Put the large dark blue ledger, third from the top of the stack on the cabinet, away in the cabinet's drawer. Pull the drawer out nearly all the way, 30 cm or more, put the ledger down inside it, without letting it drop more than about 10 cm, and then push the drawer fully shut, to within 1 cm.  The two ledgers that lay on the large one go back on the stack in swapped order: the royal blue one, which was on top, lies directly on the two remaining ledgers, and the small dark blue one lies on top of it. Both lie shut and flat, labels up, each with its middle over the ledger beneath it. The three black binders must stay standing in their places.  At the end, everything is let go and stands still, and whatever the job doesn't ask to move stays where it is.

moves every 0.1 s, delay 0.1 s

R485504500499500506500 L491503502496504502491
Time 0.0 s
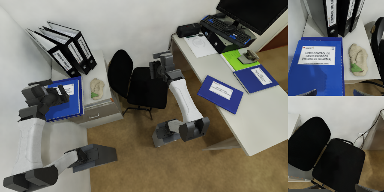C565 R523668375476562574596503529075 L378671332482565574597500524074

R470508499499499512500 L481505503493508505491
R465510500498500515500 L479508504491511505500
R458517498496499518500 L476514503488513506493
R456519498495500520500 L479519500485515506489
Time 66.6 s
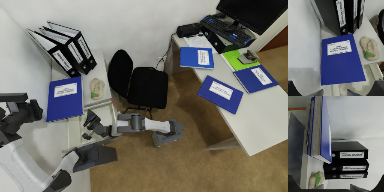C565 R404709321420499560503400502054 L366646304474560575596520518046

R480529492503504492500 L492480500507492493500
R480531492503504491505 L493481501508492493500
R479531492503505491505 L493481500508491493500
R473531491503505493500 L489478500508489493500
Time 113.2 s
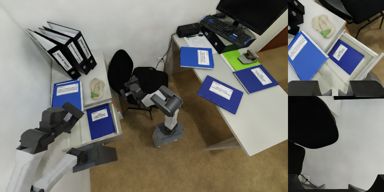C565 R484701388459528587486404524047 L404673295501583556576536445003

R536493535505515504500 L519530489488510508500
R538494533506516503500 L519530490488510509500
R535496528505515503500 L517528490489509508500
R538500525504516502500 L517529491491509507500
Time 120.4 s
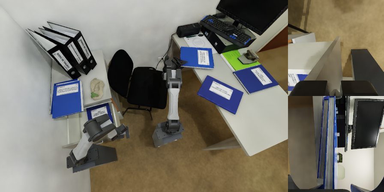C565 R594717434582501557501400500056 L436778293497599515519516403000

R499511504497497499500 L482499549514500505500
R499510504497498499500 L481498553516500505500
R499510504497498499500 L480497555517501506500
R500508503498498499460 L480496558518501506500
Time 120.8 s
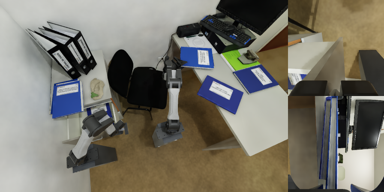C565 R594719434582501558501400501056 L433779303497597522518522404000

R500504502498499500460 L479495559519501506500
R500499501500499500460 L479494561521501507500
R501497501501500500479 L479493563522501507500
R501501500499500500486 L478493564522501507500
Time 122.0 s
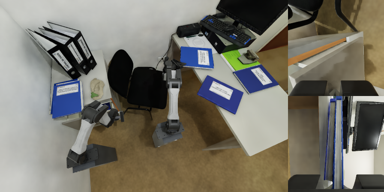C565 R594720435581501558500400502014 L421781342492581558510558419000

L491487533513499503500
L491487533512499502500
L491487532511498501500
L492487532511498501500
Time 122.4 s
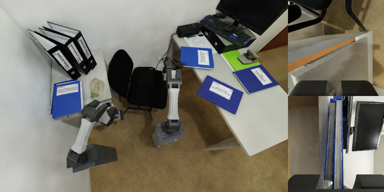C565 R594720435581501558500400502014 L419781347491578561508562422000

L493487528510498501500
L493487527510498500500
L494487526509498500500
L494487525508498500500
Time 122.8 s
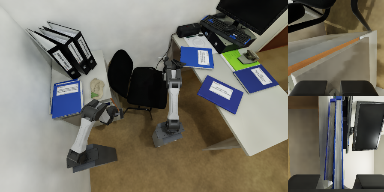C565 R594720435581501558500400502014 L418781350491577563507564423000

L494487526508498500500
L493487527508498500500
L493487527508498500500
L494487524507498500500
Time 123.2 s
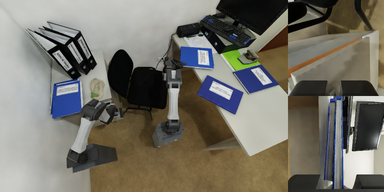C565 R594720435581501558500400502014 L417781352490576564508565424000

L495487521507499500500
L496487518507499500500
L496488517507499500500
L497488517507498500500
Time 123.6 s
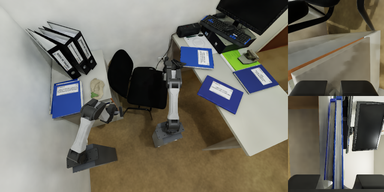C565 R594720435581501558500400502014 L417781353490576564508565424000

L497487517507498500500
L497488516507498500500
L497488516507498500500
L497488514506499500500
L498489512506499500500
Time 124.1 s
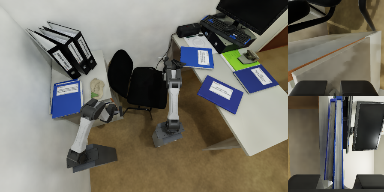C565 R594720435581501558500400502014 L417781355491576565508565425000

L499490510505499500500
L500492507504499500500
L500492507504499500500
R500491500501500499490 L505488493504499500500
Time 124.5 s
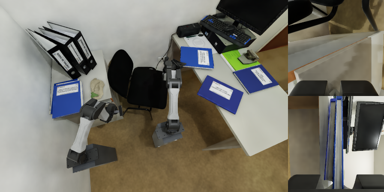C565 R594720435581501558500400502014 L416781356491575565508566425000

R500482500503500497490 L509484480504499500500
R500473500504499496490 L513480466504499500500
R497457497506500495490 L517475452499499499500
R493441495508499494490 L518476439495499498500
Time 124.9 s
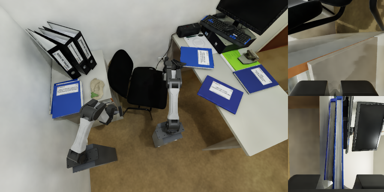C565 R594720435581501558499400503014 L418772352489568573508574433000

R486426490508499495490 L509469437491497496500
R486430492510500496490 L501482450490496497500
R482420490513500496490 L495478453489495496500
R483428494516500497490 L493496459487496498500
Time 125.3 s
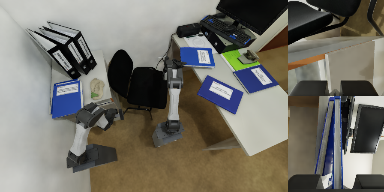C565 R593714432580505560498401512014 L423757345492563577514577438000

R475426490517497497490 L489496448483497500500
R478429494519498498490 L491509454482499501500
R473427491521495498490 L491503450482499501500
R478429495523497499490 L493510455482500501500
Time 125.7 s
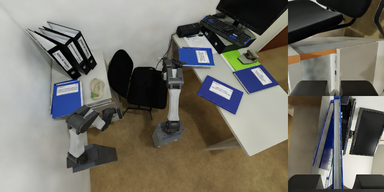C565 R589711430578508562497402517014 L421749342492563577519577439000

R474425492524495499490 L492502450482499501500
R479426496525496499490 L493509455482500501500
R483428497525497499490 L493516456482500502500
R488430500526499500490 L492524459482501503500
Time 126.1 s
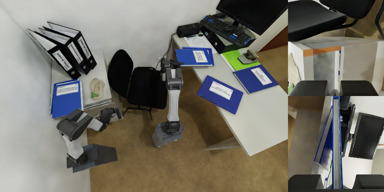C565 R584710428575510565496402519014 L421742340493563577522577439000

R479429495527495501490 L491516452481500503500
R479429494527495501490 L491515454482500503500
R480430495527496501490 L493514458483501502500
R472429495528492501490 L492508456483500501500
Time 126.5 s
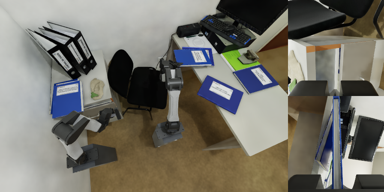C565 R582709427573511567495402521014 L421739338492564576523576439000

R477430496529493502490 L491514455482500502500
R481429497529495502490 L492516456482500502500
R485429501530497502490 L494524460482501503500
R476429496530493503490 L491517453481501503500
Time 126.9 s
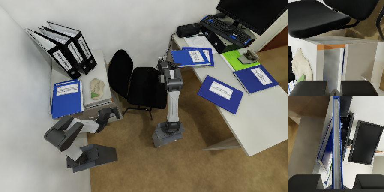C565 R578709425570512570495403522014 L420735336493564576524575439000

R478429496530494503490 L491516455482501503500
R479429497530495503490 L492515458483501502500
R483429502531497503490 L493524462483501503500
R475428497531493504490 L491517454481500503500
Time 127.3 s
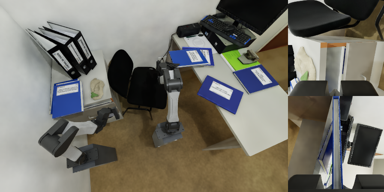C565 R575709424567513573494403522014 L420732334493565576525575439000

R478428496531493504490 L492516455482500502500
R479428497531494504490 L493517458483501502500
R483428502531496504490 L492525461483501503500
R488429503531497504490 L491533459481501504500
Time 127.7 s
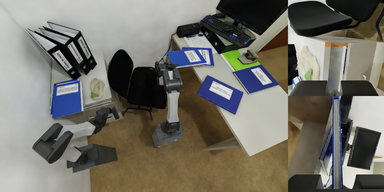C565 R572708423564514576494403523014 L420728333493564576527575439000

R477428498531493505490 L490519454481500503500
R477428498531493505490 L490518455481500503500
R479429499531494505490 L491516460483501503500
R473431497532491506490 L492505462485500501500
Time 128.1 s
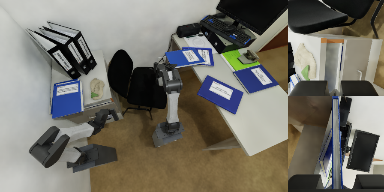C565 R567707422559514579493403523014 L419727329493567574528572437000

R468430490531488507490 L490496457484499501500
R475430489531492507490 L491497460485500501500
R481430496532495507490 L493507466485500502500
R476431497532492509490 L491508464483500502500
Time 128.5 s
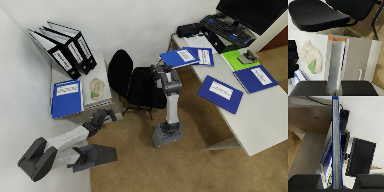C565 R560707420551516585491403523014 L418720325494567574531572437000

R470430491532490510490 L490498460483499502500
R475430490532492510490 L493496465486500501500
R481430496532494510490 L496501472488500500500
R476430496532492511490 L490502468486499501500
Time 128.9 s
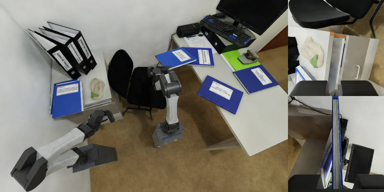C565 R553707417542518589491403523014 L416714322494568573533570437000

R484428496533495511490 L489509467484500502500
R491426495533499511490 L491508471486500502500
R497422500535502511490 L496513477487501502500
R501420501535504511490 L496518478487501502500
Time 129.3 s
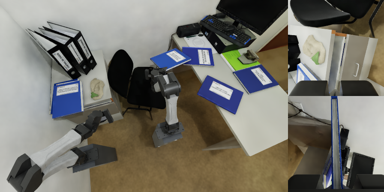C565 R548709416534520592490404525014 L415712319493570571533569436000

R503419500535505511490 L496518479487501502500
R503419500535505511490 L497517479488501502500
R503422500535505511490 L496516481488501502500
R489429494532499511490 L491500478490499501500
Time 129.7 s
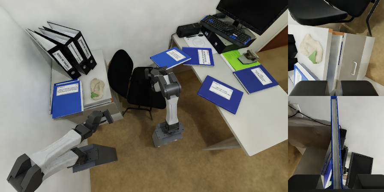C565 R548703416535516592491403521014 L414713317493573568534566433000

R477440490529493511490 L486487477492497500500
R463452486524486510490 L480472478496495499500
R454462484521481509490 L475464480498493498500
R453469485518479509490 L473468479497493498500
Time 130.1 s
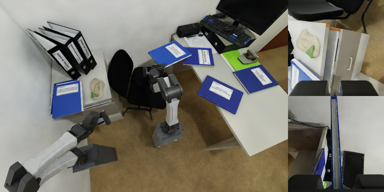C565 R541694412530508595493401510014 L410706313493575566538563432000

R454470486517478509490 L469473477495493499500
R454468486517478510490 L467477477494493500500
R454464486518478511490 L465476477495493500500
R453463485518478512490 L466475479495494500500
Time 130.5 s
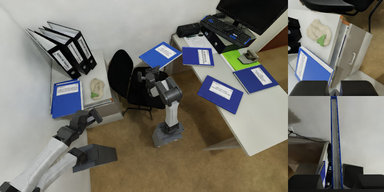C565 R528695408512510599492401511014 L400696309488575565549561438000

R452463484518478513490 L467474479496495500500
R452463483517478513490 L468474480496495499500
R465463488517483513490 L480484484495499500500
R466463487517483513490 L481484485495499500500
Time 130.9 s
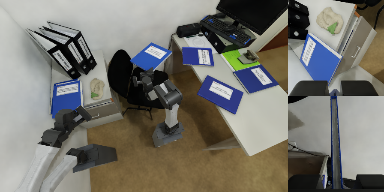C565 R514694403494511599492401510014 L389686305483575564557561445000

R465463484517483514490 L479483485495499499500
R460465479516481514490 L471477483496496499500
R455464475516480515490 L469473483498496499500
R451462473516478516490 L473474484497498498500
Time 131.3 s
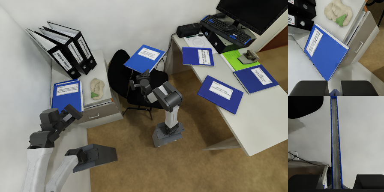C565 R506695398482512598491401511014 L379678302479575563563560450000

R450460472516478516490 L474477485496498497500
R464459480517483517490 L485487489495501498500
R467459480516484517490 L487487490496502498500
R467459478516484518490 L485487489495501497500
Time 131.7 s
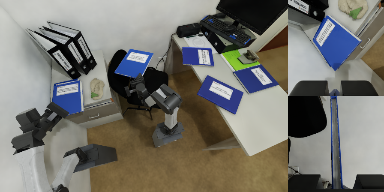C565 R492696390464514592490401510014 L371671299477575561567558454000

R464459473515484519490 L476479485497497496500
R469457478516486519490 L482482490498499498500
R465455476516484520490 L495493494498503498500
R464454475515483521490 L506503497496505498500
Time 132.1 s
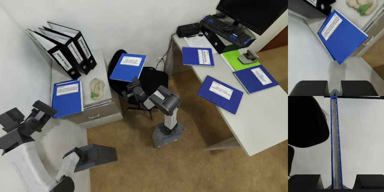C565 R483698384453515587488401511014 L363664296474575560571557460000

R461455471515482521490 L507506497496504498500
R469456477514485521490 L504504497497503499500
R466456475514484521490 L502503497497503500500
R464457474513483522490 L502502498497502500500
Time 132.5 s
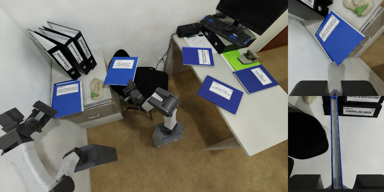C565 R474697377443514581488401509014 L364665296476577560571555457000

R461458471512483522490 L502502498
R467459476512485521490
R464461475511484521490
R461461474510483521490
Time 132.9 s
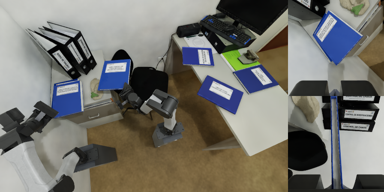C565 R465697370433513573489401508014 L365665295478578558571554455000

R457462472510482522490
R462461478510484522490 L498499500
R458460477510484522490
R456458475509484523490
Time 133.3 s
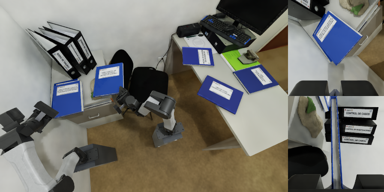C565 R457699363425515564487401508014 L365665295478578558571554455000

R452457473509484524490
R461458478509487523490
R460461477508488523490
R459464476507489522490
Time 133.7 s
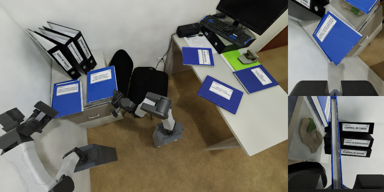C565 R446699356418513556488401506014 L365665295478578558571554455000

R455465475507490522490
R464464481507492522490
R464466481506494522490
R463470482506497521490
